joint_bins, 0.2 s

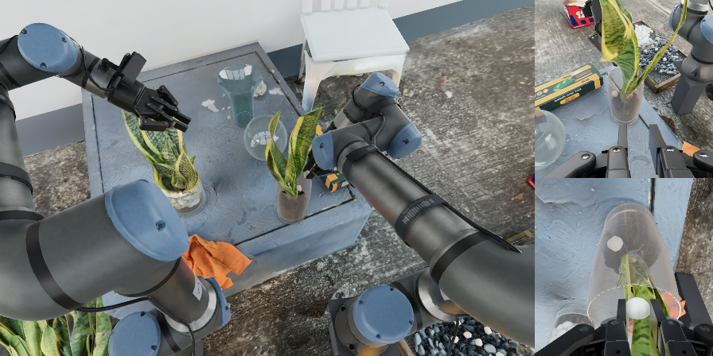R joints -76 -81 -119 -69 120 90, 390 -174 522, -11 48 -87, -97 -23 0, 22. L joints -66 -93 -81 -136 51 141, 443 143 708, -20 -78 -60, -97 24 2, 20. Camera -104 -25 1251, 55 -3 -83, -10 -99 -3

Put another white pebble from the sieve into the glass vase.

131 125 120 141 129 134 0 128 128 128 128 128 128 61
